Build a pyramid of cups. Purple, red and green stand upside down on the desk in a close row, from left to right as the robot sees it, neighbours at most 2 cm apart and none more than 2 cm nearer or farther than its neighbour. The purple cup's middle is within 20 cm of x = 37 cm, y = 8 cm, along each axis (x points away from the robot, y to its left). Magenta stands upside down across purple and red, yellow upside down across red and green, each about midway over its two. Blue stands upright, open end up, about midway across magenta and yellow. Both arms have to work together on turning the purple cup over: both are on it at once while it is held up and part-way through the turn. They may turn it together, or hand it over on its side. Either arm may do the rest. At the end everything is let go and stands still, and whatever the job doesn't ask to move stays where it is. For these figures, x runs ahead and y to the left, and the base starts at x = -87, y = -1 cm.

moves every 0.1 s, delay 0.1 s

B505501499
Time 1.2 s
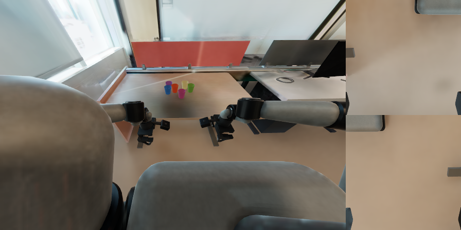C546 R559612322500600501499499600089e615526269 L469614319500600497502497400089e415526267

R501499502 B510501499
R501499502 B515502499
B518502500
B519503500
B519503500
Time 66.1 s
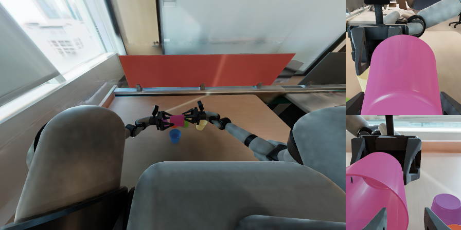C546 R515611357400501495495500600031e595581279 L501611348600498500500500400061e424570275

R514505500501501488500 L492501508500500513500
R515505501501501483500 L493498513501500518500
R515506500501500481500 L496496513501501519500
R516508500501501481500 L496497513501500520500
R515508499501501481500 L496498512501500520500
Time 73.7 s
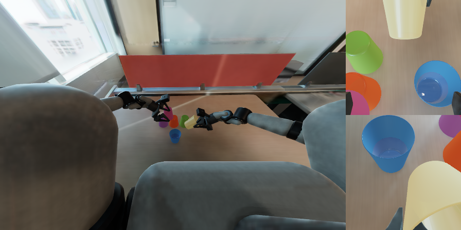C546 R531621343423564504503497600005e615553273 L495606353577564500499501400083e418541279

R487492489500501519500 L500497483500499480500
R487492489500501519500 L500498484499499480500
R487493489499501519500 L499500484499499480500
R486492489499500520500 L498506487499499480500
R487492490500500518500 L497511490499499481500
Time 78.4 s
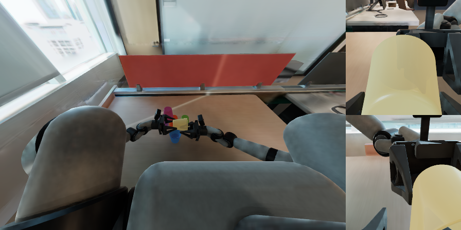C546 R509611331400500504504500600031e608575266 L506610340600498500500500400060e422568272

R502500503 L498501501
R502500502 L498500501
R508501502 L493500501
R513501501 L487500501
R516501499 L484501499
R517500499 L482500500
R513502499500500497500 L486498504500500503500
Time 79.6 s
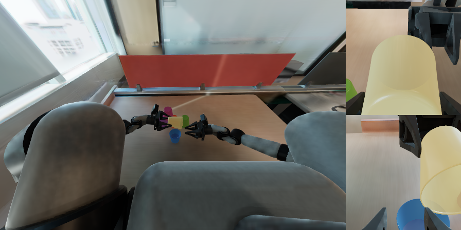C546 R517615332402518505505499600031e613566266 L498610346598518501501499400060e419559274

R500509498500500482500 L499492519500500519500
R499509498500499481500 L500491519501500520500
R495506498500499481500 L503490519501501520500
R493504499501500482500 L506490519501501519500
R490502499501499482500 L513490516501501518500
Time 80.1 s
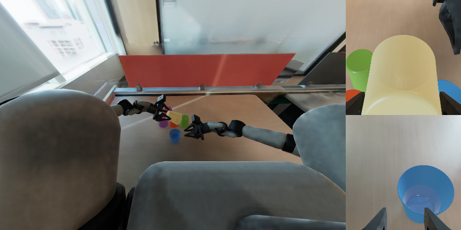C546 R517621331414551505505499600031e614558270 L497607356585552501501499400060e419547281

R488502499501499482500 L517492514501501518500
R486499500502499483500 L518492514501501518500
R486500499501499483500 L518491515501502519500
R487501498501499483500 L518491515501502519500
R486500499501498483500 L518491514500501518500
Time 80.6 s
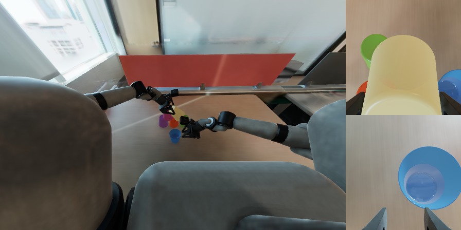C546 R513625331436577504505498600031e609557278 L503604364562578501501500400060e427540290

R486500499501498483500 L517493514499501519500
R486500500501498483500 L517493513499501519500
R488502500500499482500 L518493513500502519500
R487502499500499482500 L517495512500502519500
R486501499501498482500 L513505510500501519500
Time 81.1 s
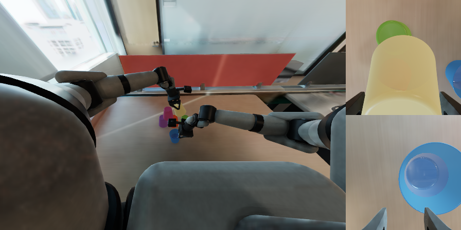C546 R509626331465594504503497600031e597557292 L509602371532595501501500400060e443533302

R487502498500498482500 L511511508500501518500
R488503499500499485500 L508517505499501515500
R489503499501498488500 L506517503499501511500
R493504498500498490500e473490513 L504515501499500509500
R495503498500499493500 L502510500499500506500
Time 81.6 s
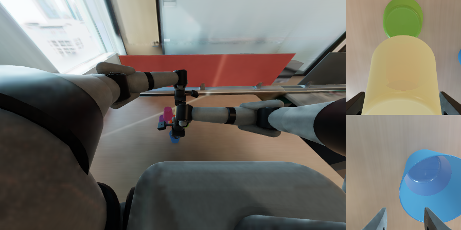C546 R504629331492600504501496600031e579556303 L512609376505600501500501400060e460531308

R497502501501500496500 L503509499499500503500
R498504499 L501509499
R501506498 L499510499
R501505499500499498500e495494503 L499510498
R501505499e494492503 L499508498
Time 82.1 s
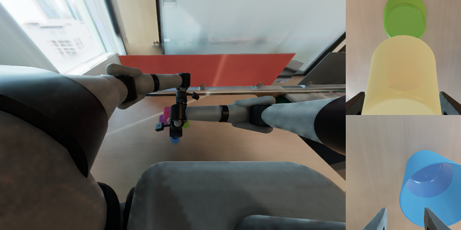C546 R503630331497600504501496600031e574554305 L513612376501600501500501400060e464533309

R499503499 L500508499
R498502500500499499500 L500508499500501501500
R499504499 L501508499
R499503498 L501505499
R500502498 L501503499
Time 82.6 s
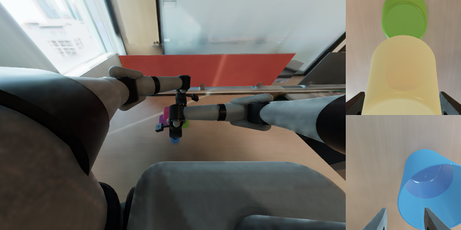C546 R503631331499600505501495600031e572552306 L513614376500600501500501400060e464534310

R500502497 L500503499
R500502498 L500503499
R500502498 L500502499
R500501498 L500502499
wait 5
R500506500 L501503501500500502500
R500511500 L502506501501500503500
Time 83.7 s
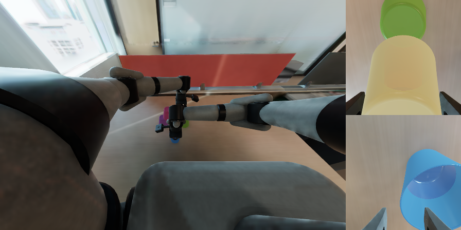C546 R503631331499600504500496600031e572553306 L513615376499600501500501400060e465535310

R501515499 L504507498501500503500
R500516500 L504507498
R500516501 L501505500
R499515501 L499503500
R500516501501500499495e494502501 L500501500
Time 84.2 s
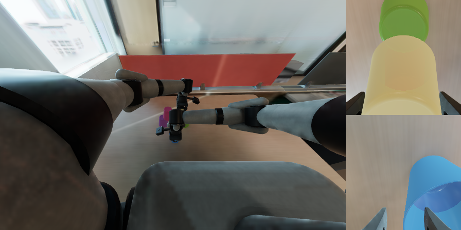C546 R503638330499600503500497600031e571556305 L514618376496600502499502400060e467536310

R499515501501500500495e493501501 L500501500
R499508500500500500491 L500501500500499501524
R499501503500501500491 L499500500500499501524
R499500502500501500491 L500500500500499500516
R500499502500500500491
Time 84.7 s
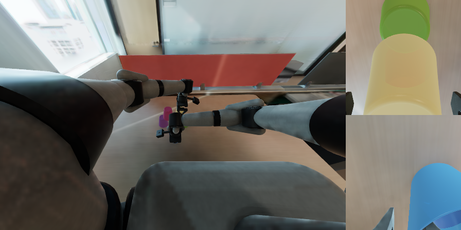C546 R503643330500600504500496600017e569557305 L514619376496600502499502400082e468536310

R500499501500500500493
R500499502501501500495
R500500501500501500495
R500499501500500500495
hold
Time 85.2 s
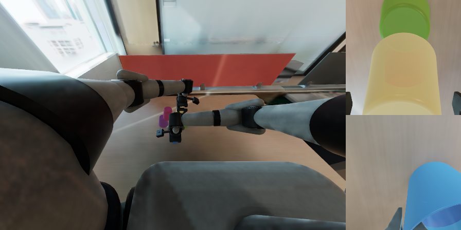C546 R503643331500600505500495600005e569557305 L514619376496600502500502400083e467536310

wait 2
R500500500500500500506 L499489500
L499478500
L488472497
L476473494
L475482496
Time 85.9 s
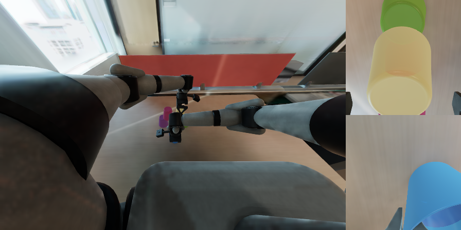C546 R503643331500600505500495600005e569556305 L512611375497600503499503400083e464532309

L470493495
Re498494502 L468498490
Re497493502 L464499488
L472498495
L474497495
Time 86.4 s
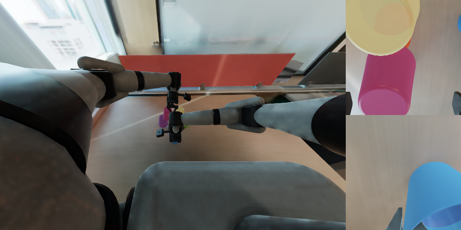C546 R503643330500600504501496600005e569555306 L497608371496600502501502400083e451527305

L474498491499502499500
L465499489
L472499495
R500494501 L474498494
R500489501e499486503 L475498491
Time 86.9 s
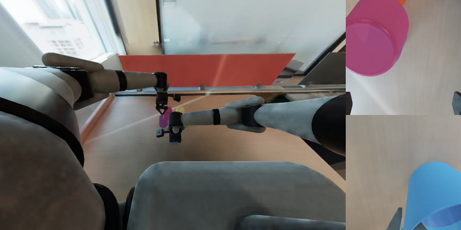C546 R503643330500600504500496600005e569554306 L483608368496600501502501400083e441524299

R500485502e500483504 L465498489
R500488503 L473499494
R499480505 L476498493500500499500
R499470508 L475498491
R499462511 L464498489
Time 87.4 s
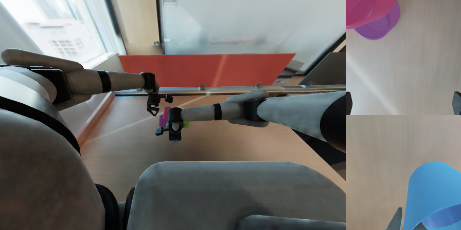C546 R502636331500600504499496600005e568548307 L471607364497600501500501400083e434521292

R501474510 L473498494
R500476510 L476498494
R500471511e497469502 L475498492
R499462518e496461501 L464498489
R499473516 L473498493
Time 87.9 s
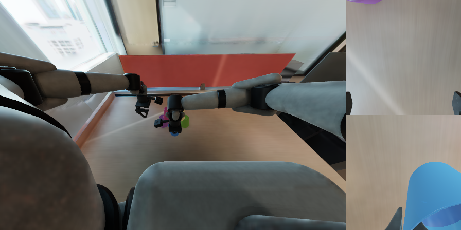C546 R502622335500600503499497600005e568537308 L456607360498600500501501400083e427518285

R499475513 L476498493500501499500
R499471513 L474498492
R499463519 L462498490
R499473516 L473498493
R502475515 L478499490
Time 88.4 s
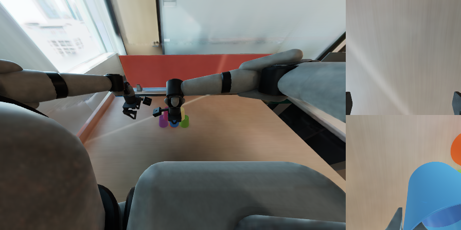C546 R502609342500600504499496600005e567524307 L442605356499600501500501400083e422516277

R504472516 L479499485
R505466521 L474499483
R511471525e501474491 L488497476
R518478526 L505496469
R524484526 L512495468500501499500
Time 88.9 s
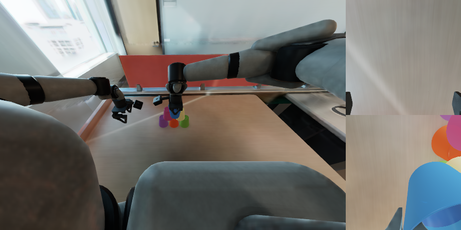C546 R504597350499600503498497600005e566514305 L433605347498600500500500400083e419513268

R512486526 L511492470
R496486526 L510492468
R488488523 L511494471
R480491517 L507495484
R479493514 L503497493
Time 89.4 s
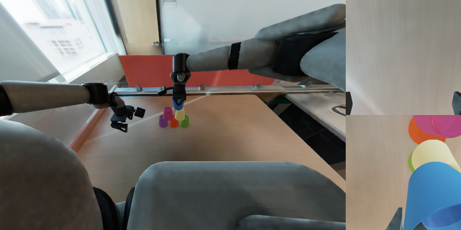C546 R508592362501600504500496600005e563510304 L439603332499600500499500400083e418508258

R481495511 L502498496
R484497507 L503499495
R490502504 L501499497
R495506502
R497507501
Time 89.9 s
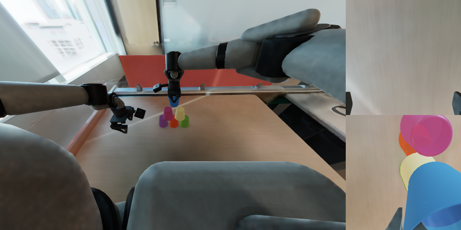C546 R501591366501600504500496600005e556512305 L440603330499600500500500400083e418507256

R498505502
R498504502
R499504501
R499504501
R499504501
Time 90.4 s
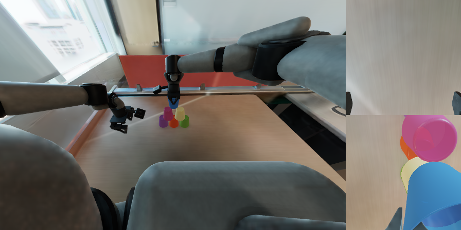C546 R501594366500600504500496600005e555514306 L440602330499600501500501400083e418507256

R499504501
R500502501
hold
hold
hold
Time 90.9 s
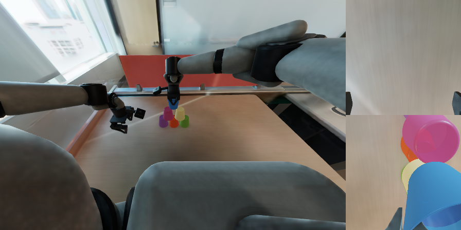C546 R501595366500600504500496600005e555515307 L440602330499600501500501400083e418507256

R501506503
R502511505
R502513504500500499500
R501512502
R498508500
R499505500
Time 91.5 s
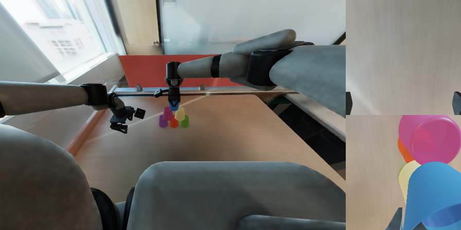C546 R502600368501600504500496600005e555518307 L440602330499600501500501400083e418507256

R500503501
R500502501
R500501501500500500528
R500501500500500500528
R500502499500500500518
